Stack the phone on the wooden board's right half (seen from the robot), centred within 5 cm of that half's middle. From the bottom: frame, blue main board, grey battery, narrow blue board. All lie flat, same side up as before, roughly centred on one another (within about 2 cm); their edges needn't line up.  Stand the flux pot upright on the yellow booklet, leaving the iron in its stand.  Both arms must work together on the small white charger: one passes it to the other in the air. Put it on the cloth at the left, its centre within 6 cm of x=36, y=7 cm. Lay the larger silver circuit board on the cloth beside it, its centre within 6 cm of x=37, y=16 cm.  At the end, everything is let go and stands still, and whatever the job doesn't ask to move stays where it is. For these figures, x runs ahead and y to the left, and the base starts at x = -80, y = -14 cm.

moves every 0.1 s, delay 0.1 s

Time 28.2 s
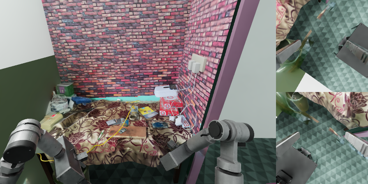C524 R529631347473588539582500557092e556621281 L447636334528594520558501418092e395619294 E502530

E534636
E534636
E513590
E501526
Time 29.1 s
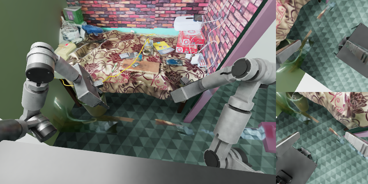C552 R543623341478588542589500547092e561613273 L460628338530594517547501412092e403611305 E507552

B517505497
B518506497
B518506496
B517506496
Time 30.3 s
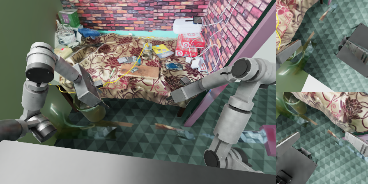C551 R540620344478588542589500546092e558609275 L457625341530594517547501412092e400608309 E507552

B517506496
B517506496
B518506496
B518506496
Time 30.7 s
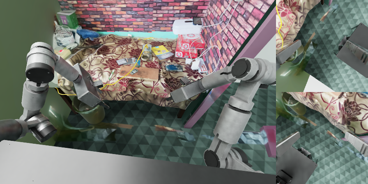C552 R548622343478588542589500546092e565612273 L465627340530594516546501411092e408611308 E507552

B518506496
B518506496
B517505496
B517505496
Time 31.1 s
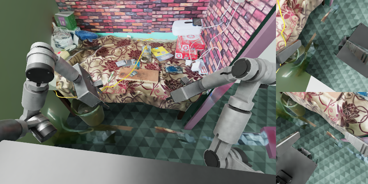C552 R543623336478588542589500546092e561612266 L461628333530594516547501411092e404611300 E507552

B517505496
B517506496
B518506496
B518506496
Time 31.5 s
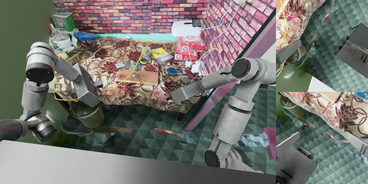C552 R544623341478588542589500546092e562612272 L462628339530594516546501411092e404611306 E507552

B518506496
B518506496
B517506496
B517506496
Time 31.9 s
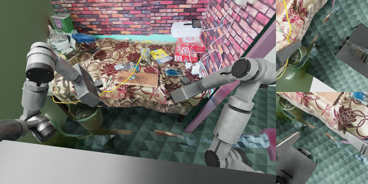C552 R544624340478588542588500547092e562613271 L461629337530594517547501412092e404612304 E507552

B517506496
B517506496
B518506496
B518505496
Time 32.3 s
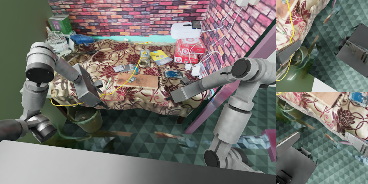C551 R547621340478588542589500546092e564611271 L464626337530594517547501412092e407610304 E507552

B518505496
B518505496
B517506496
B517506496
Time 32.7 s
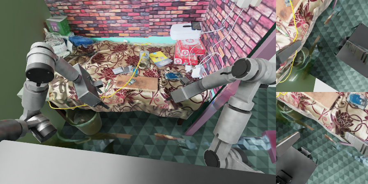C552 R545623343478588542589500546092e563613273 L462628340530594517547501412092e405611307 E507552

B517506496
B517506496
B518506496
B518506496
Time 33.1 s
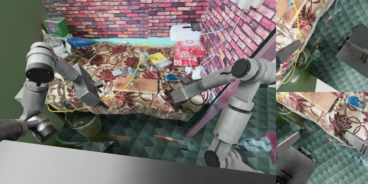C552 R544623341478588542589500546092e562612272 L461628338530594517547501412092e404611305 E507552

B518506496
B517506496
B517506496
B517506496
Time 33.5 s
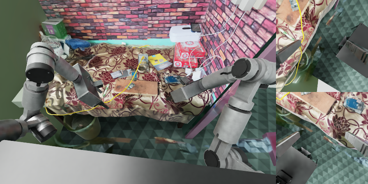C551 R541621342478588542588500547092e560611273 L459626339530594517548501412092e402610305 E507552

B517506496
B518506496
B518505496
B518505496
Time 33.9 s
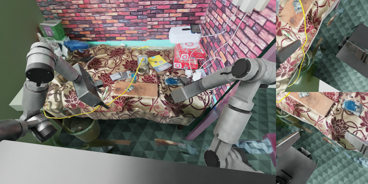C552 R543624341478588542589500546092e561613272 L460629338530594517547501412092e404612305 E507552

B517505496
B517506496
B517506496
B517506496
